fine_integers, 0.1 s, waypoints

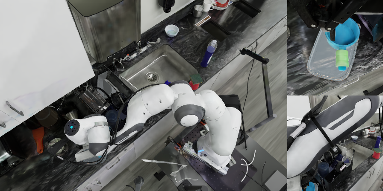R 438 535 347, -1 -5 -100, -43 -90 5, 66. Camera 49 510 1491, 34 -31 -89, -67 -74 0
43778,53468,34656,30139,-6804,-14,6586

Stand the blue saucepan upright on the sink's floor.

44059,54181,32281,30122,-5897,38,6616
